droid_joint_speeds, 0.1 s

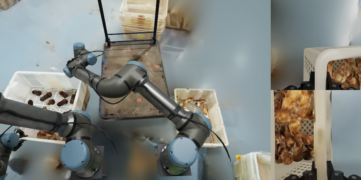R joints -42 -167 -30 -79 112 -34, 597 392 318, -33 19 -92, 92 -12 -36, 19. L joints 8 -123 -127 -27 69 16, 168 691 326, 39 -4 -92, 91 -11 39, 19. Camera -123 -35 1366, 52 0 -85, -3 -100 -1

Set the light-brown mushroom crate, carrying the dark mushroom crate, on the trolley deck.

[-0.17, 0.59, -0.87, 0.38, 0.03, 0.17, 1.00, -0.33, 0.34, 0.13, -0.46, 0.00, 0.04, 1.00]
